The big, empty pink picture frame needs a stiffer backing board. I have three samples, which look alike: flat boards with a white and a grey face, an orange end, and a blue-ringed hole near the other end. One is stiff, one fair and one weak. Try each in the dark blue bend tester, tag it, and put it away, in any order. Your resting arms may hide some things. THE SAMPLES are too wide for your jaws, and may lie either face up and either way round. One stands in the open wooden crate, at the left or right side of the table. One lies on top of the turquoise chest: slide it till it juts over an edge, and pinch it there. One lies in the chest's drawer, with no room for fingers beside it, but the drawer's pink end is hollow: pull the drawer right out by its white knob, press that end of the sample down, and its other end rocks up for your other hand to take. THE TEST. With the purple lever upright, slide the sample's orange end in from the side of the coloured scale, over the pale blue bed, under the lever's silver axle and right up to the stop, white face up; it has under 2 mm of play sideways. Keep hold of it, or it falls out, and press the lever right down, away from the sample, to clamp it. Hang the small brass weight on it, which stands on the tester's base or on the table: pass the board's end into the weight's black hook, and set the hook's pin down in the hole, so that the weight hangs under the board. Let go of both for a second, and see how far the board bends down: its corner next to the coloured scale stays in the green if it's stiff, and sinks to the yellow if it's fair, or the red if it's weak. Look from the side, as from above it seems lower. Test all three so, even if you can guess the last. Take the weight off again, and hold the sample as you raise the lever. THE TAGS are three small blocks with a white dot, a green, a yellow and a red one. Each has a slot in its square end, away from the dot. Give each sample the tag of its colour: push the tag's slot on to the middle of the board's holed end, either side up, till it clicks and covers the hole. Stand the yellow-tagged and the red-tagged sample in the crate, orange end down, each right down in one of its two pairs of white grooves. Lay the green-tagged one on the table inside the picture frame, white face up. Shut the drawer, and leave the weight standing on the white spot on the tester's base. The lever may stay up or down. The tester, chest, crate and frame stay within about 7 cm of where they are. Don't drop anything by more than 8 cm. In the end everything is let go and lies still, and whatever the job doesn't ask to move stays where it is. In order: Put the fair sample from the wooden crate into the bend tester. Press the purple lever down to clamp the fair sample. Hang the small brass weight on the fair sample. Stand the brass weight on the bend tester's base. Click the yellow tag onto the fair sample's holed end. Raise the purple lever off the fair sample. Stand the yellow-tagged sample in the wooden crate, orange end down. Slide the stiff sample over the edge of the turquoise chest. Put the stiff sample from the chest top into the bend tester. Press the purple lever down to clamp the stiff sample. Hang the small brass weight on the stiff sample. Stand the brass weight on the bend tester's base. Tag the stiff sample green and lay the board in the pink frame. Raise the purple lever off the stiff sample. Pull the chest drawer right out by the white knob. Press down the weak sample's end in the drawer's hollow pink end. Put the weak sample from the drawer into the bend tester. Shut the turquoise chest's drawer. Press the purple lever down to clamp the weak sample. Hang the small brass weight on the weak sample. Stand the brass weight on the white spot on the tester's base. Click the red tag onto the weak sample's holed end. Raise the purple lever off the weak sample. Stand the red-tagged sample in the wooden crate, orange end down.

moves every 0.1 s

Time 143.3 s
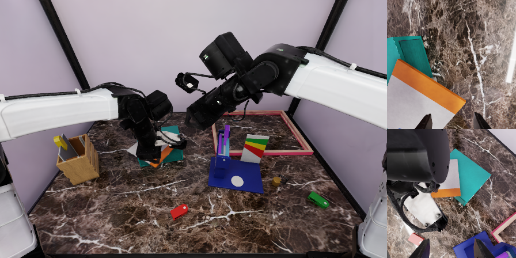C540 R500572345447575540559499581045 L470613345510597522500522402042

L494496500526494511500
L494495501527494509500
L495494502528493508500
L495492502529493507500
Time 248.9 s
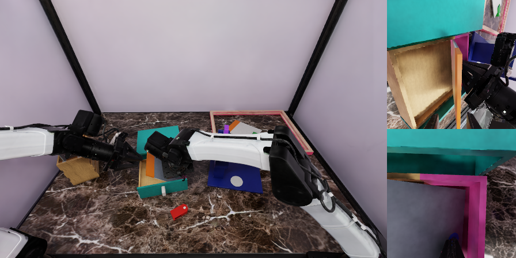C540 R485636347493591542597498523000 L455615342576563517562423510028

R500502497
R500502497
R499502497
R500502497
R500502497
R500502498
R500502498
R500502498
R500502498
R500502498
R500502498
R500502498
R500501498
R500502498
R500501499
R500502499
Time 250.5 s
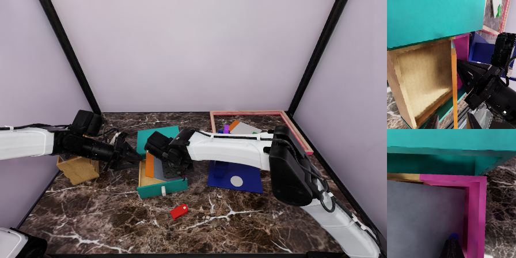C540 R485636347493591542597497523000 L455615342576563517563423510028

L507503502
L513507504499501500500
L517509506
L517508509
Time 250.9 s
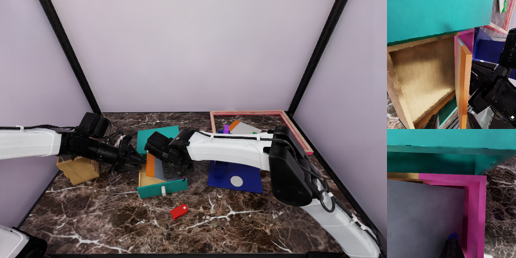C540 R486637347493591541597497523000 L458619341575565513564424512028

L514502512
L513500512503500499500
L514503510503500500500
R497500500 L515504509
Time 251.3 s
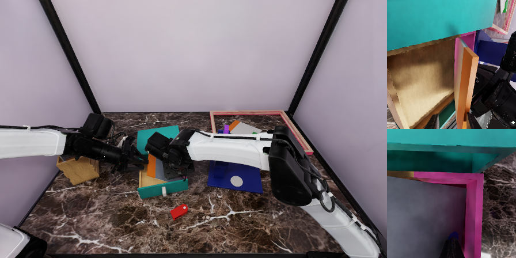C540 R487637347495591541597495522000 L459620342575565512563424513028

R496499500 L515505509503501501500
R495498500 L516506510503501501500
R493498499500499504500 L514506511503501501500
R491497499500499504500 L512504512504500501500
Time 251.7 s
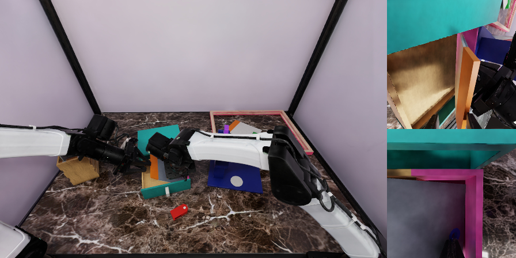C540 R488637347497591541597493522000 L461621341576565509563424514028

R489497499500499505500 L510502513505499501500
R489497498500499505500 L509501513506499501500
R489497498500499505500 L509501514506499501500
R488497499500499506500 L509501514506499501500
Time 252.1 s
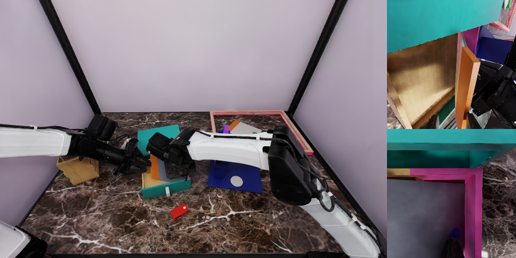C540 R489638347498591541597493522000 L461621340576565509563424515028

R488497499500499506500 L509501514506499501500
R488497499500499506500 L509500514506499501500
R488496498500499506500 L509500514507499501500
R488497499500499506500 L506500512505499500500
R488496498500499506500 L503499509504500500500
R488497499500499506500 L501498506502500500500
R488497499500499506500 L499498504
R488497498500499506500 L498498504501500501500
R488497499500499506500 L498496504501500500518
R488496499500499506500 L498494504500500500518
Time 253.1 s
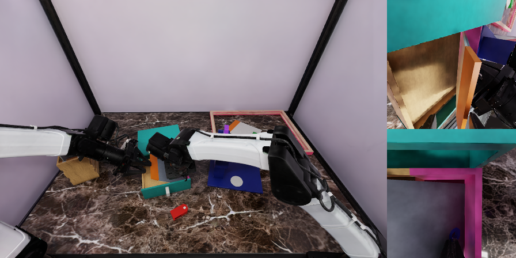C540 R489638347498591541597493522000 L461622340575565508564425516039

R488496498500499506500 L501491506501501500512
R488497498500499506500 L502489508
R488497499500499506500 L503488509
R488497499500499506500 L502490508503501499500
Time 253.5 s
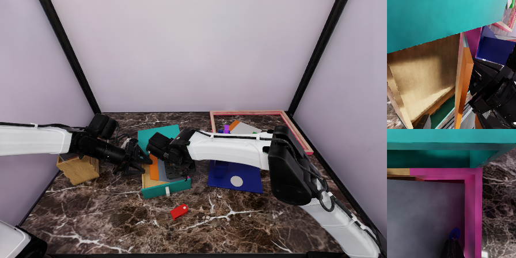C540 R489638347498591541597493522000 L461621340575566507564425517045

R488497499500499506500 L501492506503501499500
R488496499500499506500 L501492506503501499500
R488497498500499506500 L502492506503501499500
R488497498500499506500 L502492506503501499500
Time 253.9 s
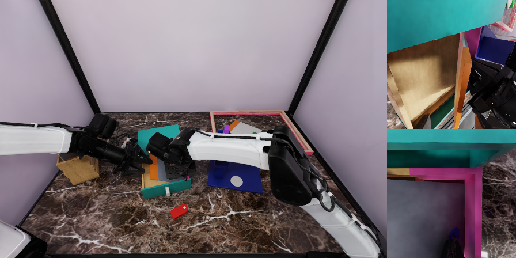C540 R489638347498591541597493522000 L461621341575566507564425517045

R488497499500499506500 L501492506503501499500
R488497499500499506500 L501495504
R488496498500499506500 L500497501
R488497499500499506500
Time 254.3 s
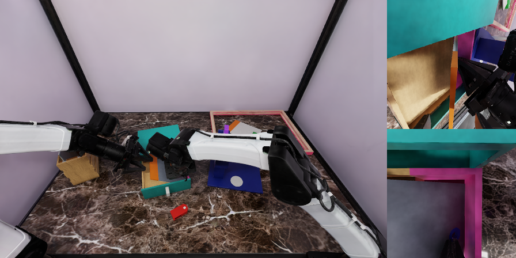C540 R489638347498591541597493522000 L462619342575565508564425515045

R488496499500499506500
R488497498500499506500
R488497499500499506500
R490497499500499505500 L503502501502498499500
R491497499500499504500 L507504502504496498500
R493498499500499503500 L510506503505495498500
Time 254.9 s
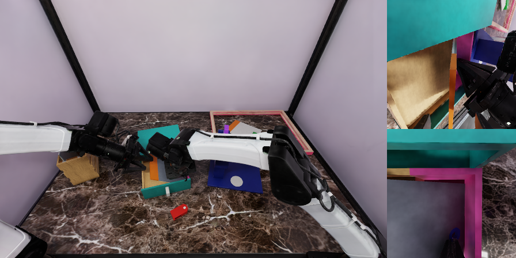C540 R489638347498591541597493522000 L462620342576565510563424514045

R494498499 L511507502505495498500
R494498499500500502500 L511504503505495499500
R496498500 L510503505506494498500
R497498500500500501500 L509504505506494499500
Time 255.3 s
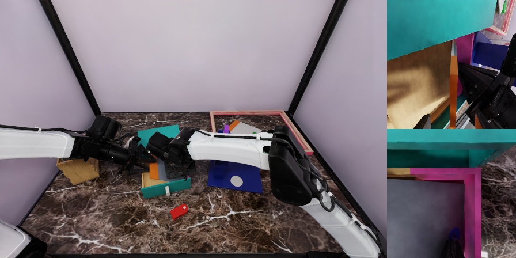C540 R489637347498591541597493521000 L464622343576563514562423513045

R498500500500500500500 L509505504506494499500
R498501500 L507502504505495499500
R498501499 L505500503504495499500
R498503499 L503500502502496499500
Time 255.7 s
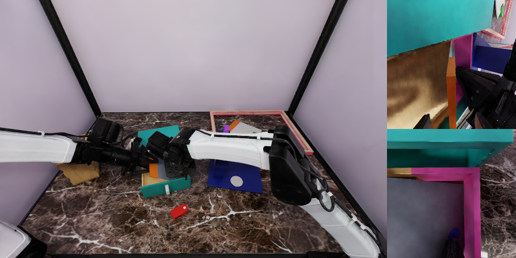C540 R489636347498591541597493521000 L466622343576562518561422512045

R498503499 L502501501501497499500
R498503499
R498503499
R498503499 L501501499
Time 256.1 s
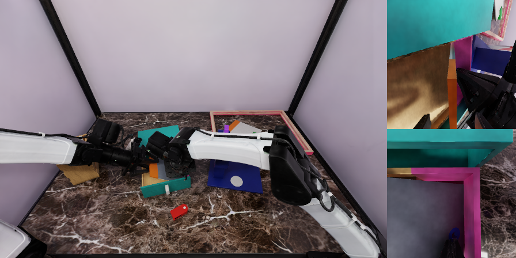C540 R489636347498591541597493521000 L466623344576562519561422513045

R498503499
R498503499
R498503499 L500498500
R498503499
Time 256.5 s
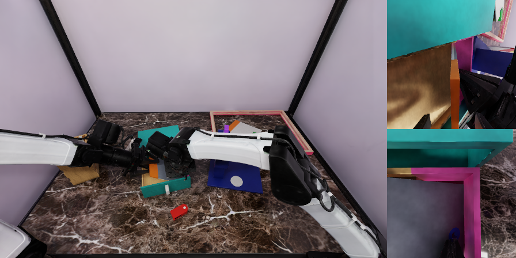C540 R489636347498591541597493521000 L466623344576562520560421513045

R498503499
R498503499
R498503499
R498503499
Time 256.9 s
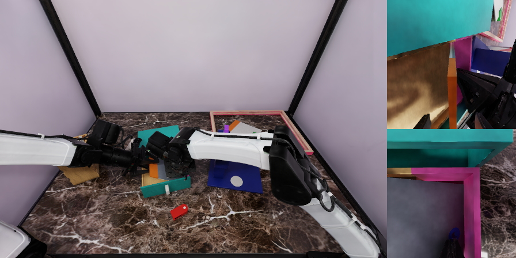C540 R489636347498591541597493521000 L467623344576562521560421513045

R498503499
R498503499
R498503499 L500500500500500501460
R498503499 L500500500500500501460
R498503499 L500500500500500500469
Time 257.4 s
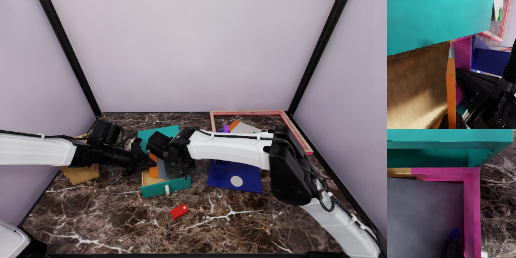C540 R489636347498591541597493521000 L467623343576562521561421512005

R498503499 L499500500500500500495
R498503499
R498503499
R498489492
R498476486500499501500
R499468483
R504461476
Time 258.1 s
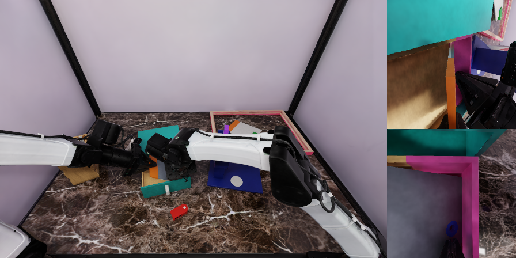C540 R490637345500592540597491521000 L467623343576562520561421512005

R510453470501499503500
R514450468501499503500
R519446464 L496493501
R522448464 L492487502500499499496
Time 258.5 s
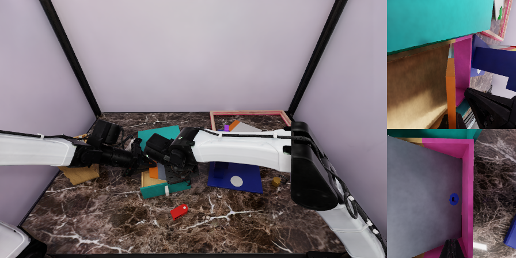C540 R491629336496592539597494522000 L466622343576562520561422512005

R525455470 L489483502
R522464480 L488470501
R517472489 L490463499
R510473504505503502500 L493460499
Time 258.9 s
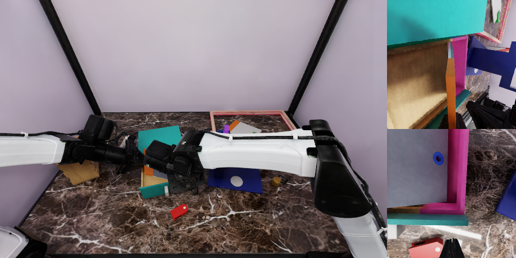C540 R495626326499594534596492526000 L463616342575562521561422515005

R507470512507504503500 L496462499502502499496
R507470514508504504500 L498469500
R506469515508503504500 L499474500
R504469515508503504500 L499478500
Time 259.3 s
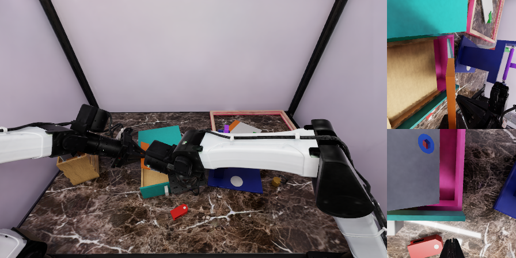C540 R496624325499594534597492525000 L462608342575562522561422515005

R504473514508503504500 L500480500
R503482512506502502500 L500481501
R502493508503502501500 L500481502
R500501504 L501480502502502499496
